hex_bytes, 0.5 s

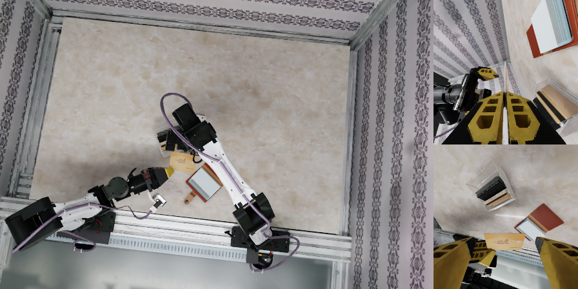R -95 1277 220, -26 97 0, 96 26 -12, 92. L -154 1309 150, 91 15 39, -24 95 18, 1. Camera 1451, 0 98 18, 100 0 0

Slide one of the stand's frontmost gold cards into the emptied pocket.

80B8007FF80080080000F7FF8067FE7FE80980EFFF
